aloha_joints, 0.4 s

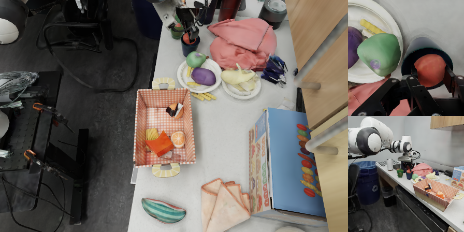R joints 18 53 1 -55 -2 119 2, 784 269 98, 17 5 -98, -32 95 0, 40. Camera 654 -410 749, 6 45 -89, 100 -8 2
[0.319, 0.930, 0.022, -0.968, -0.040, 2.078, 0.040, 0.45]

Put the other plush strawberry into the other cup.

[0.313, 0.920, 0.026, -1.023, -0.034, 2.144, 0.036, 0.07]
